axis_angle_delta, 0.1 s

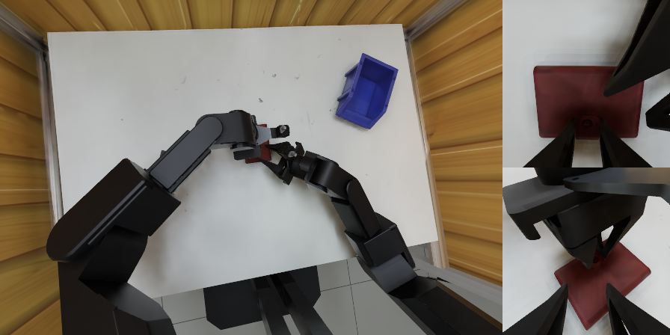R 379 20 45, 46 68 -57, 82 -57 -1, 40. L 416 57 30, 0 -26 -96, -100 -1 0, 24. Camera 320 148 612, 4 -15 -99, -12 -98 14

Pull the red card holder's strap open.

right position: 0.2 -0.2 -1.1; rotation: 0.71 -0.28 -0.64 0.3; gripper: 4.0
left position: 0.2 0.0 0.2; rotation: -0.01 -0.58 -0.82 0.4; gripper: 0.9
